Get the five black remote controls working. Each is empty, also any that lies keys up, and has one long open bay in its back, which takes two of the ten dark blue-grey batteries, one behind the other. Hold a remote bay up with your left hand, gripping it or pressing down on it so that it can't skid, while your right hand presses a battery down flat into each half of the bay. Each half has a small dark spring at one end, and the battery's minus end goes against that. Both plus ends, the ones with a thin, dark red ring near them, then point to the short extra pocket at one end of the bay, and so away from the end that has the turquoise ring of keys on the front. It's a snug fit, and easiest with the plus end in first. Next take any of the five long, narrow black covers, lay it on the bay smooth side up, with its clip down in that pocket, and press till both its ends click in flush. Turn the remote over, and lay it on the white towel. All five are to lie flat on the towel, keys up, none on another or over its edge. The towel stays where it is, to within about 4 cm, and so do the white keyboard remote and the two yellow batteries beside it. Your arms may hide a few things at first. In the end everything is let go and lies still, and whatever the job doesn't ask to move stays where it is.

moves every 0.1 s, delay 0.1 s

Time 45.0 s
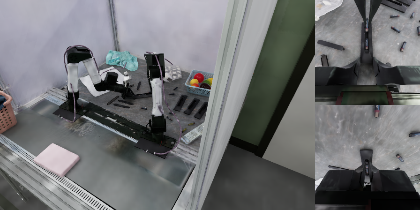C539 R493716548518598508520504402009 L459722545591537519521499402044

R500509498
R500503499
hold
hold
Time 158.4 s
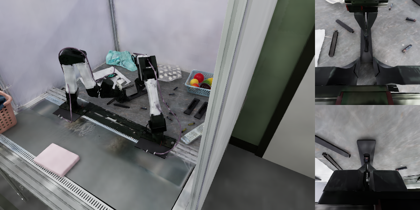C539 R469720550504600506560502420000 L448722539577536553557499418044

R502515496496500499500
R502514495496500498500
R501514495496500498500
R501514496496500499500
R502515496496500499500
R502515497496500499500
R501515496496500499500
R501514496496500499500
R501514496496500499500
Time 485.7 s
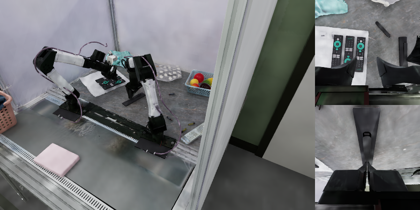C539 R456717531499600503570503429000 L421700572558561554569499428070

R518496522
R517499521
R516504518
R514508515498498499500
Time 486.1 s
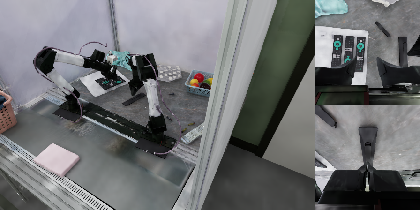C539 R461714536497600507570507428000 L421700572558561554569499428070

R513508513498498499500
R509507509498498499500
R509505508498498499500
R510504509498498499500
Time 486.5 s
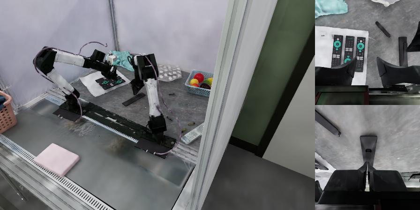C539 R463716539498600507570507429000 L421700572558561554569499428070

R511505510498498499500
R513506510497498499500
R511506507497498499500
R508506505497498499500
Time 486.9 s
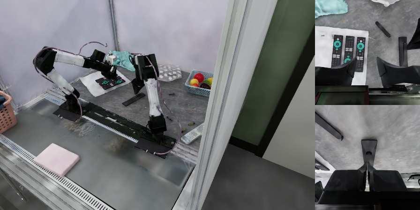C539 R465716541498600507570507429000 L421700572558561554569499428070

R506505503497498499500
R505504502
R504505503
R504505502
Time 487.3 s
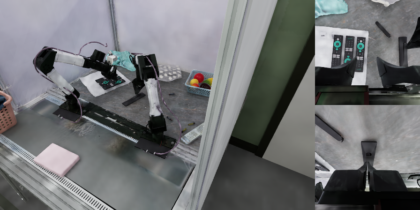C539 R466716542498600507571506429000 L421700572558561554569499428070

R504505502
R504503500
R502500500
hold
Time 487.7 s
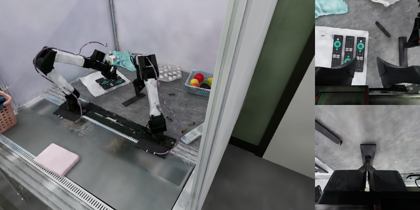C539 R467717542499600504571504430000 L421700572558561554569499428070

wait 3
R500504499
R500509498498501500500
R500514497497500499500
R501518495495500499500
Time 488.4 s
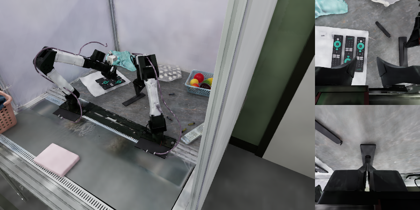C539 R467717542499600504571504430000 L421700572558561554569499428070

R501520495495500499500
R501521495495501499500
R502529492493501498500
R502535490491501498500
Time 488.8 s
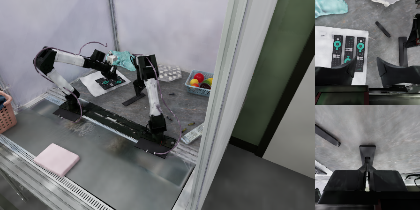C539 R467719542499600502571502430000 L421700572558561554569499428070

R503537488490501497500
R503539485489500497500
R504542484489500497500
R504545483488500497500
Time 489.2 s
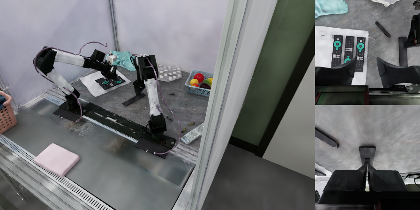C539 R467720542499600500571500430000 L421700572558561554569499428070

R504548483488500496500
R505550482487500496500
R506553481487501495500
R507554481488501495500
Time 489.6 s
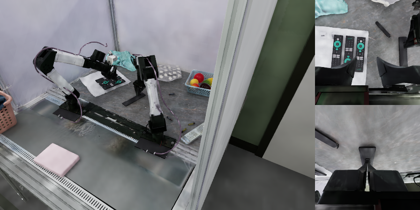C539 R467720542498600498571500430000 L421700572558561554569499428070

R507554481488501495500
R507554481488500494500
R507554481488501494500
R507554481489500494500
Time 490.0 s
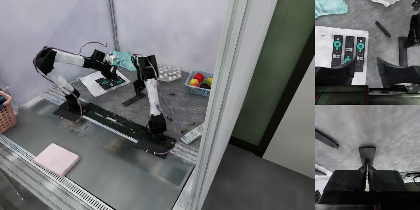C539 R467720542498600497571500430000 L421700572558561554569499428070

R507554481489500494500
R507554481489500494500
R507554481489501494500
R507554481489501494500
R507554481489500494500
R507554481489500494500
R507554481489500494500
R507554481489500494500
R507554481489500494500
R500500500500500500500
hold
R500502500
R499503500
R498504501
R498489504505500501500
R497474506509500502500
R495474502508500501540
R493475497507500501540
R493479494506500500540
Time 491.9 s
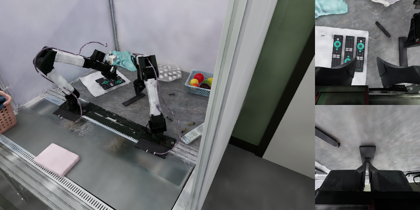C539 R467718542498600499571501430021 L421700572558561554569499428070

R492485490504500500529
R491490488502501499525
R491491488502501499514
R492490490502502499500
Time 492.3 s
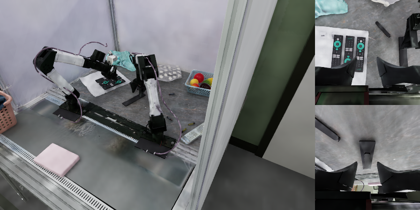C539 R466716541498600500572501431064 L421700572558561554569499428070

R493489491503502500500
R495488494503502500500
R496488496503502501500
R497488498504502501500
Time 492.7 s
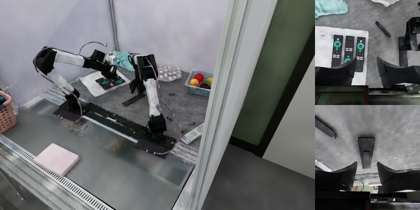C539 R465716539500600499572500431065 L421700572558561554569499428070

R496488498504502501500
R497488498504502501500
R497489499503501501500
R497493500
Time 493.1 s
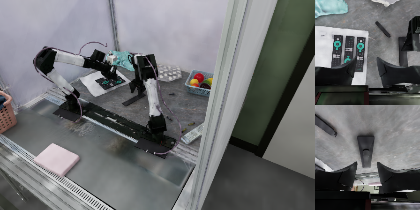C539 R464715538499600501571501430065 L421700572558561554569499428070

hold
R500503499
R500504499
R500504499
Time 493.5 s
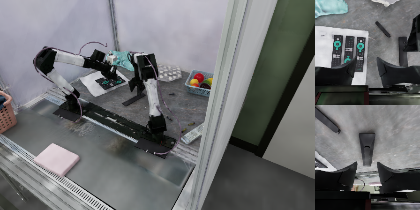C539 R464712538499600503571503430065 L421700572558561554569499428070

R500503499
R501504499
R501503499
R500503499
R500503499
R500503499
R500512499
R500519499
R500524500
R499520502
R498518504
R498516504
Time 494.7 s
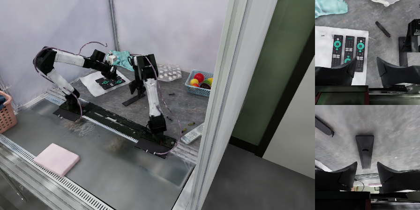C539 R464717537499600502571502430065 L421700572558561554569499428070

R499515503
R499515502
R499512502
R499512502
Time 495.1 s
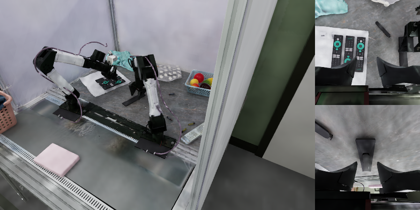C539 R464720537499600502571502430065 L421700572558561554569499428070

R499513502
R499513501
R499511500
R499508501
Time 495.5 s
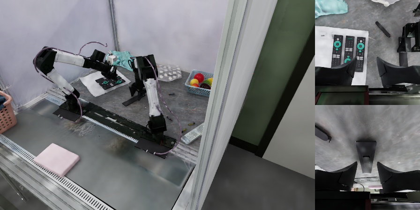C539 R464722538499600503571503430065 L421700572558561554569499428070

R499506501
R499505501
R500505500
R500505500
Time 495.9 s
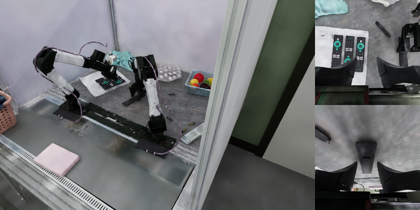C539 R464723538499600503571503430065 L421700572558561554569499428070

R500503500
hold
hold
hold
R500501500500500499460
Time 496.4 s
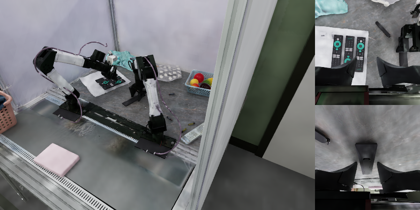C539 R464724538499600502571502430065 L421700572558561554569499428070

R500501500500500499460
R500501500500500499460
R500501501500500500460
R500501501500500500460
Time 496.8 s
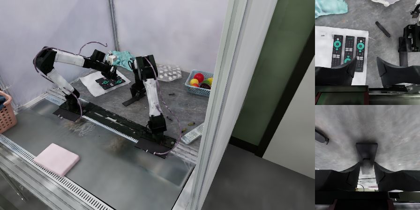C539 R464724538499600502571502430043 L421700572558561554569499428070

R499501501500500500460
R498486504504500501490 L501497498495501496500
R498471507508500502490 L501495496489501491500
R497468508509500502490 L501495496489501491500
R495458512513500506490 L503492495485501488500
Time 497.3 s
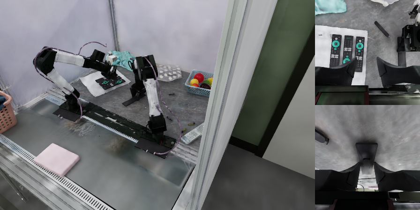C539 R464724538499600502571502430043 L421701571559562552569494428070

R492448516518500510490 L507488493483503485500
R490445519521499516490 L508485492480503482500
R488447521522498521490 L509483493478503481500
R487453523521497524490 L511483490477504480500
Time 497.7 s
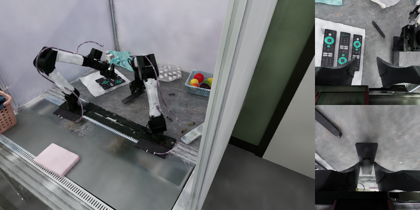C539 R462717540494599513571513431043 L420700570566561544568475431070

R487459525521497526490 L512482488477505480500
R487460526522496526490 L511482488477505479500
R484457526523495527490 L511480488477505479500
R482451528525494528490 L511479489477505478516
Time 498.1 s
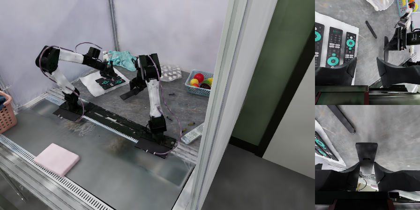C539 R460714544476594525567534434043 L422699568576558531562451439070

R481447530527494529490 L511478489477505478516
R482446530528494529490 L511476491478505478512
R482445529528494529490 L510475492479505477500
R482443529528495529490 L510474493480505477500
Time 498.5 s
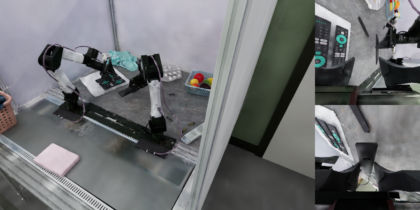C539 R456711548457583537559556442043 L423698565585550518552428454086

R482440530528495529490 L509474492480505477500
R482437529529495529490 L508477491479505477500
R483435529529495530490 L506480489478505478500
R485435527529494530490 L504484487477505478500
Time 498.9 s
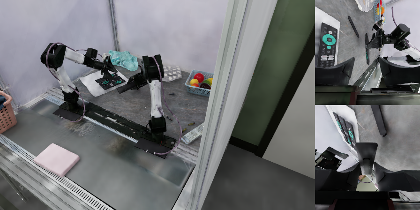C539 R452707554441565548546575453043 L426693564593536510537413468086

R486437525529494529490 L503483487477505478500
R490446519524494523490 L502484490484504483500
R492454516521494521490 L501483492486504484500
R493458513519494519490 L500482494488504485500
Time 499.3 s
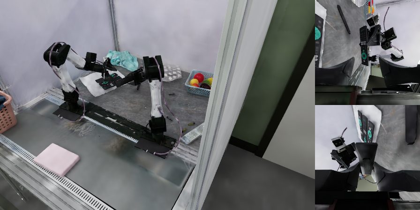C539 R448699560430544556530590467043 L428692562597523504523404487086

R495459512519495518490 L499485494488504486500
R498463509516496514490 L498489494491504490500
R499463507516496513490 L498488495493503491500
R499463506516496513490 L498488495494503491500
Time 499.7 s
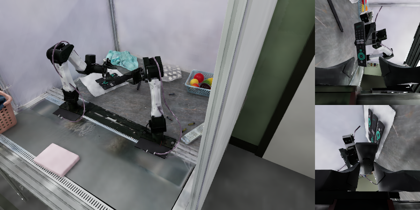C539 R445696563424528559517596476043 L429689561599511501511401500086

R499464506516495513490 L497492494492503491500
R499467506516496513490 L497494494491503491500
R500467505515496512490 L498492494493503492500
R501466503514496509490 L497490494497502493500
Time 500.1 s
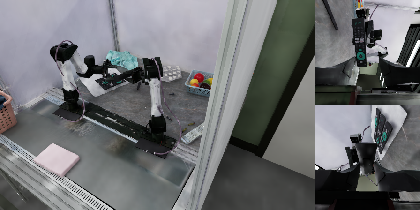C539 R444694566421517559508598482043 L430688560600504500504400509086

R502466501513496507490 L497491495499502496500
R503467500512497505490 L497494496500502497500
R503470500511497504490 L497498497
R504473500510497503490 L497500497
